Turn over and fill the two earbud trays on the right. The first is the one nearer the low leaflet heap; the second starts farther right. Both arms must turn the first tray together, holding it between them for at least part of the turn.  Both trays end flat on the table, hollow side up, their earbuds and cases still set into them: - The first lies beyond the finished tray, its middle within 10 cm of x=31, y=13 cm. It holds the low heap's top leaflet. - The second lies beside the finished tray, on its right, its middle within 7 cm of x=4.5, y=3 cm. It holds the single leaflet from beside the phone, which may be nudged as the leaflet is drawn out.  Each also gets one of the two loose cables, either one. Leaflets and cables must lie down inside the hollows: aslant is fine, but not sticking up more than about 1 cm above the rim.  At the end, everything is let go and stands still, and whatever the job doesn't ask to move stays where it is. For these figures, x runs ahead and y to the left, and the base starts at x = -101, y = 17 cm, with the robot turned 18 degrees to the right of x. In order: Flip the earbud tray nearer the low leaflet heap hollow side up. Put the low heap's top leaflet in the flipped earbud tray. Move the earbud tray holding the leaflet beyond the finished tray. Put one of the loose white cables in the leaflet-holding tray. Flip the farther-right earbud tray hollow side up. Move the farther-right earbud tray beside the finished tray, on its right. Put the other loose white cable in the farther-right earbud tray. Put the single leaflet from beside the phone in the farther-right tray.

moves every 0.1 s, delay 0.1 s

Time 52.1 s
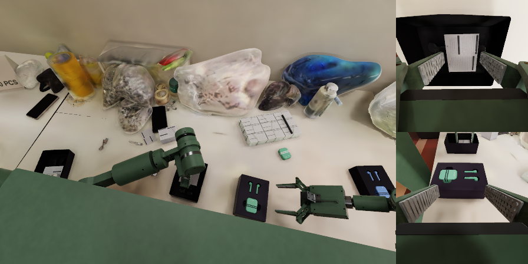C558 R576686294425564519525500597087e615635207 L494697319500600500526500597074e430628285 E512558

L502486498
L501486500
L501486501
L501487500e510498495
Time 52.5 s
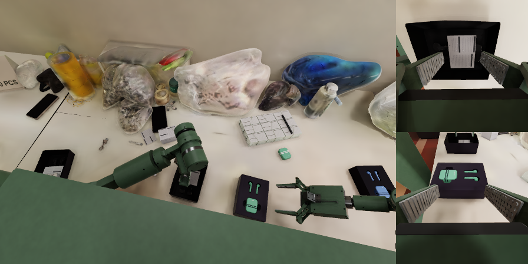C558 R576686294425564519525500597087e615635207 L494691319500600500526500597075e434627281 E512558

L501488500e510498493
L501494499
hold
hold
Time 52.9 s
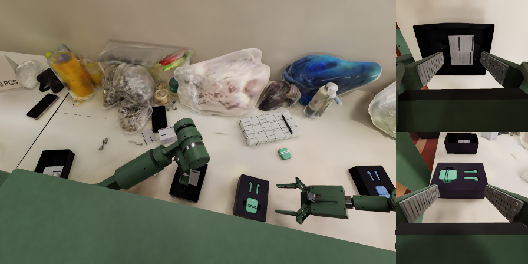C558 R576686294425564519525500597087e615635207 L494687319500600500526500597075e436627280 E512558

hold
L501501495498500498500e499502496
L506502483495502493500e496507484
L509503469492503487500e491512469
L508502461490502482500e487514455
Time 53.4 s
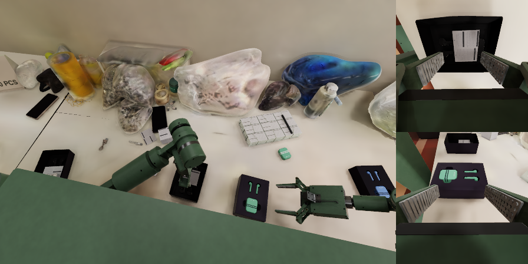C558 R576686294425564519525500597087e615635207 L496688314508600495528502596075e435629274 E512558

L502500461491501480500e485513446
L493498466494499480500e483509443
L485496473496497482500e483504443
L479497480498496487500e487499451
